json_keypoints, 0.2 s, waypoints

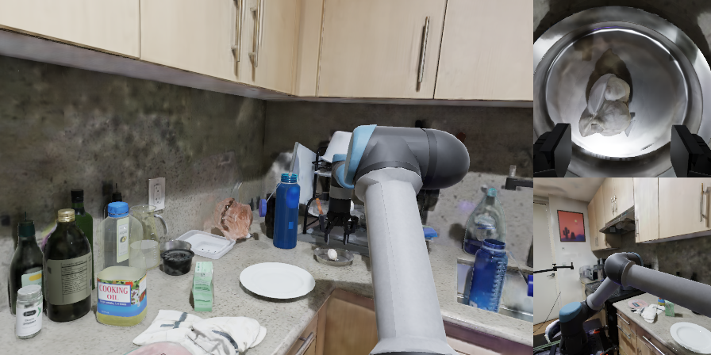R 535 -594 79, -1 0 -100, -75 -66 0, 54. Camera 83 460 475, 58 -80 -17, -80 -60 6
{"arm": {"points": [536.1, -594.7, 198.6, 562.8, -569.8, 78.5, 507.4, -618.7, 78.8]}}

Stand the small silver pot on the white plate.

{"arm": {"points": [466.0, -590.9, 252.4, 486.0, -572.7, 131.1, 438.5, -616.9, 134.0]}}
